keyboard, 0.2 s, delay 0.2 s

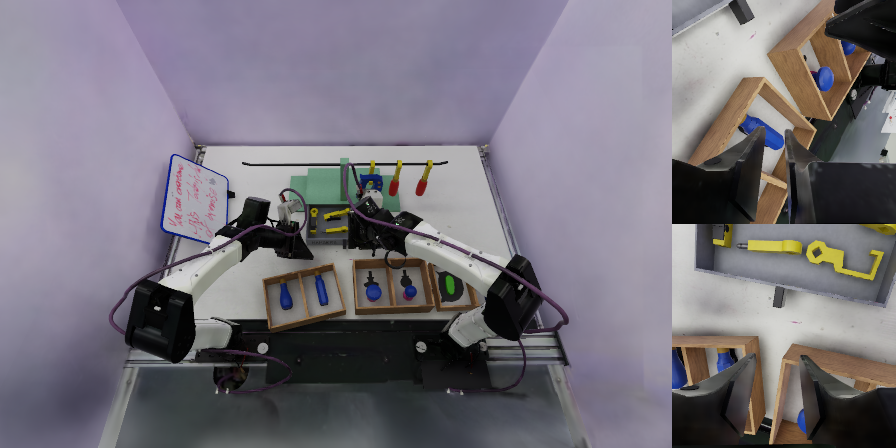R 51 811 431, -29 80 52, 96 24 15, 38. L -87 817 394, 82 55 18, 56 -70 -45, 18. Camera 950, -1 86 52, 100 1 0

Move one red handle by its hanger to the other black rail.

R> d19 r5 w13 i5 e2 l1 x1 L> d1 r6 w1 i4 e2 l2
